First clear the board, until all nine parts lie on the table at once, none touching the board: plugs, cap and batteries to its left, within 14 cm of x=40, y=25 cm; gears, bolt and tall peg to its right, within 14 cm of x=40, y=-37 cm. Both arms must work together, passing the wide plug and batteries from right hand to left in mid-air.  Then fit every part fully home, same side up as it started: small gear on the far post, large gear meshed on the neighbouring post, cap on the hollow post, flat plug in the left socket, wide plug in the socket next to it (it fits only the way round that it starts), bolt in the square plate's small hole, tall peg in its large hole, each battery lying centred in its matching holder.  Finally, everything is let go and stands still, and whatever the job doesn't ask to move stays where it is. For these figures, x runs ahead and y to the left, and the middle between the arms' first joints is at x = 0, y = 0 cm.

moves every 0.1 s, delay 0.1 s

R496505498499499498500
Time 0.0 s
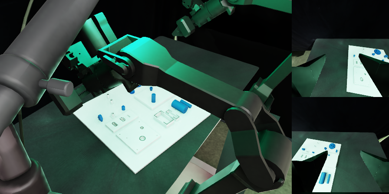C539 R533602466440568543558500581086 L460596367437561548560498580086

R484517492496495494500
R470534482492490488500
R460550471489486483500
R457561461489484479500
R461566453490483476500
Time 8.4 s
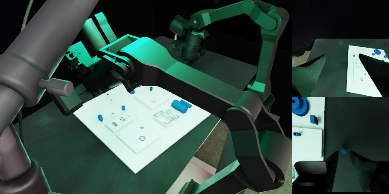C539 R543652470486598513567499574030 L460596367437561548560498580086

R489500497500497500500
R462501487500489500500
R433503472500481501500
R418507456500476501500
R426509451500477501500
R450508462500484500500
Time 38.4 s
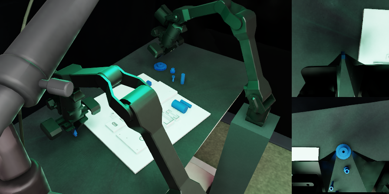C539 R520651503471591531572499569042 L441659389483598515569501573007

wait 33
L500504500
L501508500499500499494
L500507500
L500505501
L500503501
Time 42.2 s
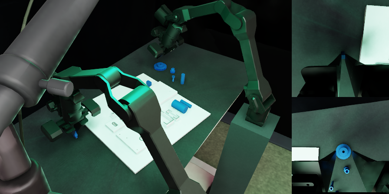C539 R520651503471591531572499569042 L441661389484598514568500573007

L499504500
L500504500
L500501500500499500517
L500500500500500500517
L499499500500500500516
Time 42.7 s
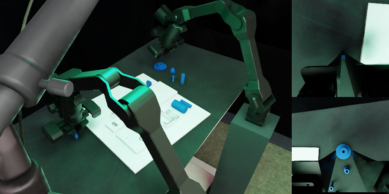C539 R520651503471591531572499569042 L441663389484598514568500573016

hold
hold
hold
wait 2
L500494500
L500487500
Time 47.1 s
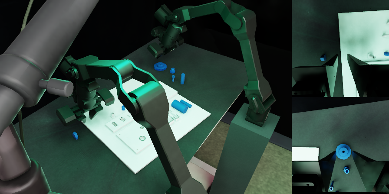C539 R520651503471591531572499569042 L455657405484597519579501562023

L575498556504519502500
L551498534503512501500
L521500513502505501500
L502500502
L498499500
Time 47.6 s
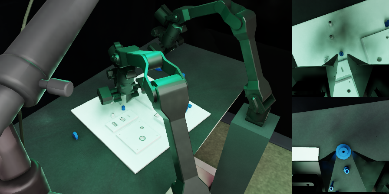C539 R520651503471591531572499569042 L480657425487595528591500542023

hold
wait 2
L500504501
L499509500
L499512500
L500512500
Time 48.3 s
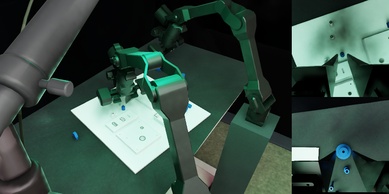C539 R520651503471591531572499569042 L480659425486595528590500543023

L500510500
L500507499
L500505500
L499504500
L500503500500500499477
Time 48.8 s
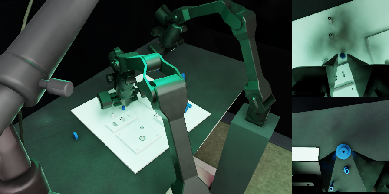C539 R520651503471591531572499569042 L480662425486595528590500543023

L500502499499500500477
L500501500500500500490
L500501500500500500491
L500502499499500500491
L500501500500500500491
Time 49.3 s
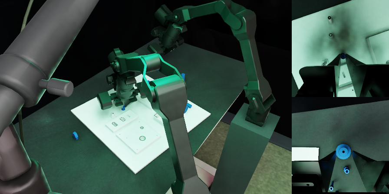C539 R520651503471591531572499569042 L480663425486595528590500543010

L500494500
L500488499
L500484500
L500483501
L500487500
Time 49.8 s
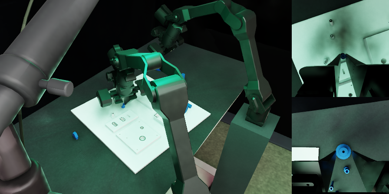C539 R520651503471591531572499569042 L480659425486595528590500543010

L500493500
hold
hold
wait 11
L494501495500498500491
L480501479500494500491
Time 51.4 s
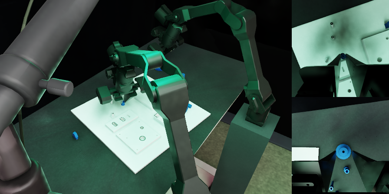C539 R520651503471591531572499569042 L480656424486595528590500543010

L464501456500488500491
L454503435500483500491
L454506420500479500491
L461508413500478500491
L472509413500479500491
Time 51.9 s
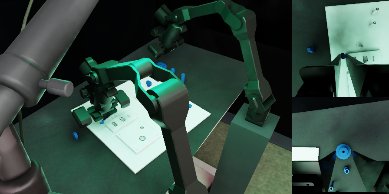C539 R520651503471591531572499569042 L461657396479595524576500565010

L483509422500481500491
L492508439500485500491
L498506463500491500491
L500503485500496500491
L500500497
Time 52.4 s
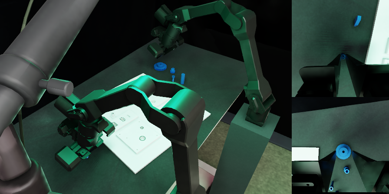C539 R520651503471591531572499569042 L455661366474595517557500582010

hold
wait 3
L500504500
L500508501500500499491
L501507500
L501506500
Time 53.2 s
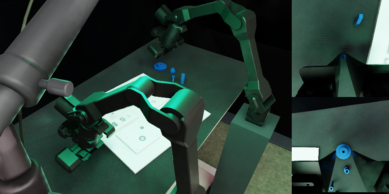C539 R520651503471591531572499569042 L455662366474595517556500583010

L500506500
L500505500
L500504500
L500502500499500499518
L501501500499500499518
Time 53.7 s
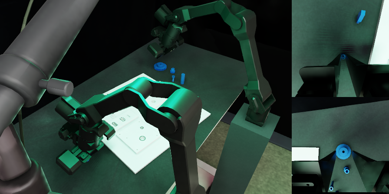C539 R520651503471591531572499569042 L455664366474595517556500583010

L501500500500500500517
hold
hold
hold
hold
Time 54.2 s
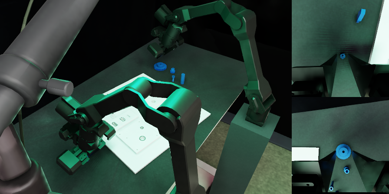C539 R520651503471591531572499569042 L455664366475595517557500582027

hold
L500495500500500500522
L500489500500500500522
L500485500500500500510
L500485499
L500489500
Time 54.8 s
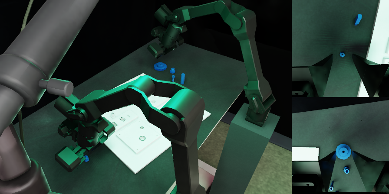C539 R520651503471591531572499569042 L455660366475595517557500582048

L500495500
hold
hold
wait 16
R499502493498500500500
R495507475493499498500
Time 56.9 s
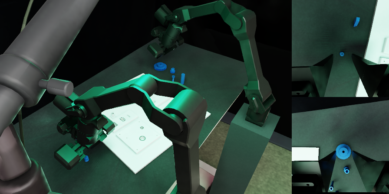C539 R520652503471591531572499569042 L455658366475595517557500582047

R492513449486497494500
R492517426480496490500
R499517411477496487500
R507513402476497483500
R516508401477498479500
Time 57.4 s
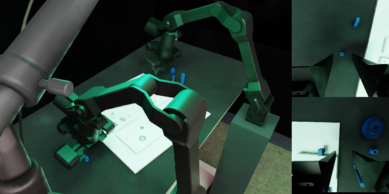C539 R518657471485599503569508572042 L455658366475595517557500582047

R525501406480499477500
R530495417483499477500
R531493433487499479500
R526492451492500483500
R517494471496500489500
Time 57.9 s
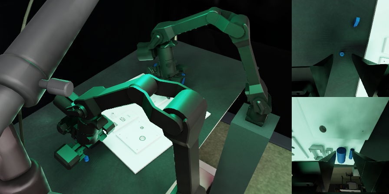C539 R530655430522594475570503571042 L455658366475595517557500582047

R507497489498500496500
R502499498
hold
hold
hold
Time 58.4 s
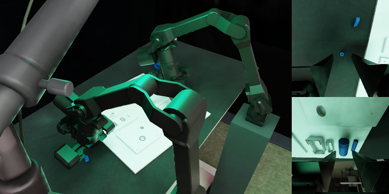C539 R533654426527592472571500571042 L455658366475595517557500582047

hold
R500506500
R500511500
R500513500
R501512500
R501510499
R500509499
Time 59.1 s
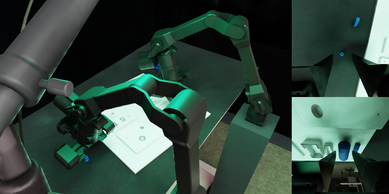C539 R533659426527592472571501571042 L455658366475595517557500582047

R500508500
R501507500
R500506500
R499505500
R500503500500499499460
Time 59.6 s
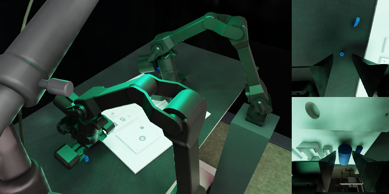C539 R533662425527592472570501571042 L455658366475595517557500582047

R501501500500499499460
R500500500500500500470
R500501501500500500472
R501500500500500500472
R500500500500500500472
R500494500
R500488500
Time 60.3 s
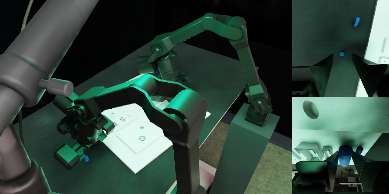C539 R533663425528592472570500571028 L455658366475595517557500582047

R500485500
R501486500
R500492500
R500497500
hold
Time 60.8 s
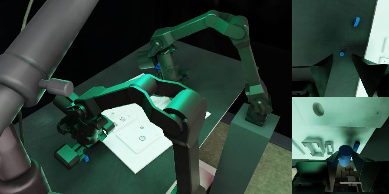C539 R533657425528592472570500571028 L455658366475595517557500582047

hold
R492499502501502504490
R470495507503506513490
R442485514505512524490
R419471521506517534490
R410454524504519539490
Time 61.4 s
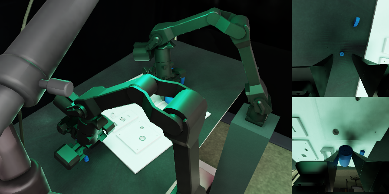C539 R518654429504597475576513564028 L455658366475595517557500582047

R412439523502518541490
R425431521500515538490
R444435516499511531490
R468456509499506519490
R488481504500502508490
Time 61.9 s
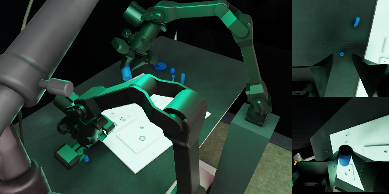C539 R480627439443581485569557544028 L455658366475595517557500582047

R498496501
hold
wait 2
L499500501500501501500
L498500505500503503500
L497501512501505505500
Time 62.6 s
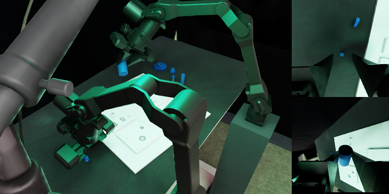C539 R479624440440578486567560543028 L455658367474595517557500582047

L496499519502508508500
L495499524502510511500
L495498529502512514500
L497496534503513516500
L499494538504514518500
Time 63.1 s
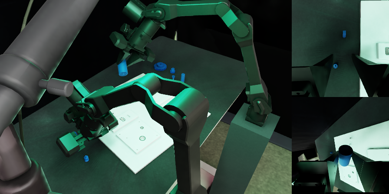C539 R479624440440578486567560543028 L453658378461588526569509572047

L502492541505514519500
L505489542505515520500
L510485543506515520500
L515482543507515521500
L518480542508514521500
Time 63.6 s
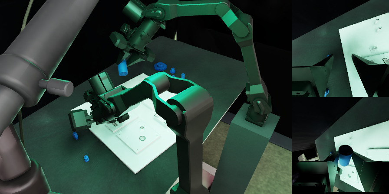C539 R479624440440578486567560543028 L455652399444569547579528554047

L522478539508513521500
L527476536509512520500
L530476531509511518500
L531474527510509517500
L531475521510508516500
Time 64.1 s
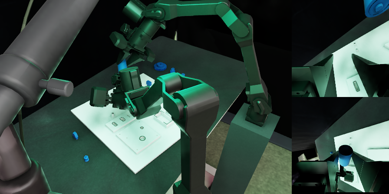C539 R479624440440578485567560543028 L467641417438539568577547543047

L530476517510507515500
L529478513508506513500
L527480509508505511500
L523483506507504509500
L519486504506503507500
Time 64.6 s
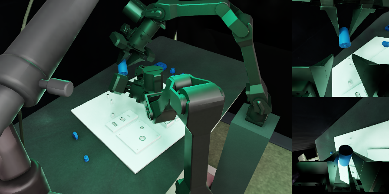C539 R479624440440578485567560543028 L482629425441513580570557543047

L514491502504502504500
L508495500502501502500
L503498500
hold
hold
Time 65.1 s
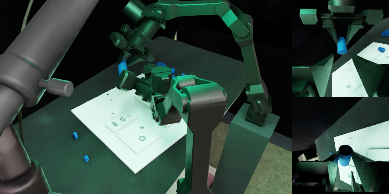C539 R479624440440578485567560543028 L486626426443506582568559544047

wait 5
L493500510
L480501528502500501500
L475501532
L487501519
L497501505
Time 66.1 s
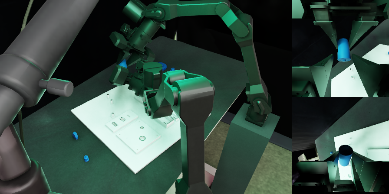C539 R479624440440578485567560543028 L479626435442504582567558545047

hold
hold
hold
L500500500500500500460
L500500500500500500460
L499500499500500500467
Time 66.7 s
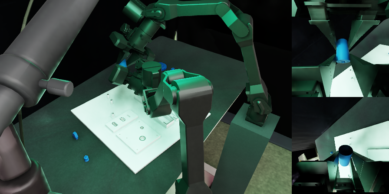C539 R479624440440578485567560543028 L480627435443504582568558545031

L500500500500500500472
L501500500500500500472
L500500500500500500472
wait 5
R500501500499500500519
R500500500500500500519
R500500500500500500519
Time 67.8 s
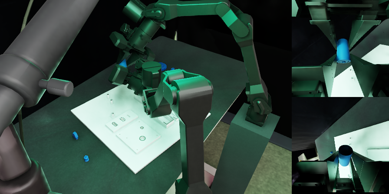C539 R479624440440578485567560543047 L479627435442504582567558545029

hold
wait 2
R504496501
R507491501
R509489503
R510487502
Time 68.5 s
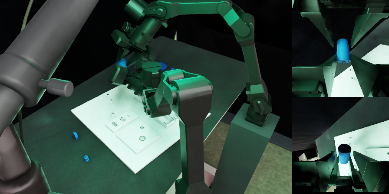C539 R480622440440578485567560543047 L479627435442504582567558545029

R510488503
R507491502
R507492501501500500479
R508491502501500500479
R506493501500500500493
